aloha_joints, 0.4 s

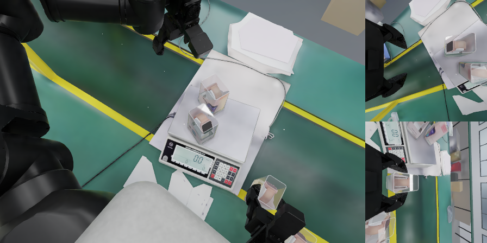R joints 8 -24 14 -144 -52 70 -38, 393 -94 163, 71 25 -65, 32 -95 -1, 67. L joints -111 77 -113 -112 -10 31 -89, 430 447 273, 1 21 -98, -99 11 1, 84. Camera 154 34 884, 22 29 -93, 80 -61 0
[-1.940, 1.343, -1.975, -1.955, -0.174, 0.534, -1.549, 0.91, 0.136, -0.411, 0.248, -2.521, -0.912, 1.214, -0.656, 0.72]

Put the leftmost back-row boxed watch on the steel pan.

[-1.940, 1.343, -1.975, -1.955, -0.174, 0.534, -1.549, 0.90, -0.163, -0.525, 0.276, -2.443, -1.065, 1.326, -0.452, 0.57]
